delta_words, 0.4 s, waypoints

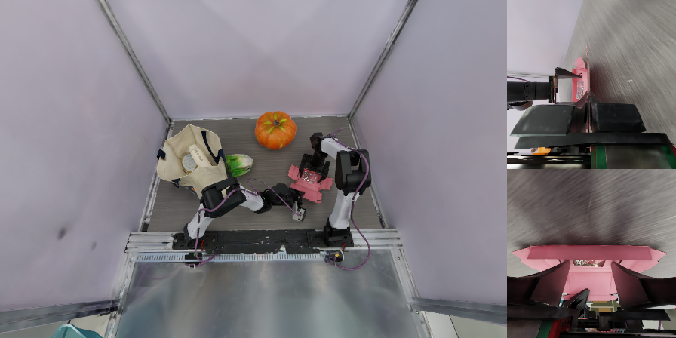R 274 937 483, -2 100 -5, 93 0 -38, 87. L 216 909 375, 93 35 13, -24 83 -50, 1. Camera 951, -2 87 50, 100 3 0

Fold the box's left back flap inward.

R down 5 near 5 tipaway 0 open 1 L right 16 up 39 away 33 tipnear 16 tipleft 6 close 1
